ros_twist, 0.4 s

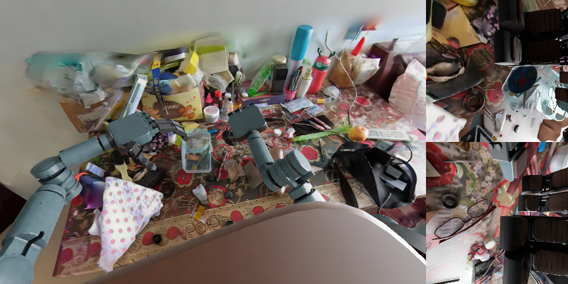R 521 -304 69, 9 -31 -94, -84 48 -24, 9, tips -72 -83 98, -71 -105 107, -46 -108 101, -14 -81 61, 5 -92 54. L 476 -5 129, -14 -12 -98, 58 -81 2, 118, tips -78 57 118, -105 187 105, -83 204 99, -12 82 61, 8 92 53. Base. Head -22 49. Camera 58 -22 627, 61 -23 -76, -35 -94 0

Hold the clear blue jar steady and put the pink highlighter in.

right_twist: {linear: {x: 0.000, y: -0.001, z: 0.013}, angular: {x: 0.00, y: 0.00, z: -0.01}}
right_gripper: {position: 0.008}
right_thumb: {thumb_x: 0.000, thumb_y: 0.000, thumb_z: 0.000}
right_index: {index_x: 0.000, index_y: 0.000, index_z: 0.000}
right_middle: {middle_x: 0.000, middle_y: 0.000, middle_z: 0.000}
right_ring: {ring_x: 0.000, ring_y: 0.000, ring_z: 0.000}
right_little: {little_x: 0.000, little_y: 0.000, little_z: 0.000}
left_twist: {linear: {x: 0.000, y: 0.000, z: 0.000}, angular: {x: 0.00, y: 0.00, z: 0.00}}
left_gripper: {position: 0.116}
left_thumb: {thumb_x: 0.000, thumb_y: 0.000, thumb_z: 0.000}
left_index: {index_x: 0.000, index_y: 0.000, index_z: 0.000}
left_middle: {middle_x: 0.000, middle_y: 0.000, middle_z: 0.000}
left_ring: {ring_x: 0.000, ring_y: 0.000, ring_z: 0.000}
left_little: {little_x: 0.000, little_y: 0.000, little_z: 0.000}
cmd_vel: {linear: {x: 0.000, y: 0.000}, angular: {z: 0.000}}
head: {pan: 0.00, tilt: 0.00}
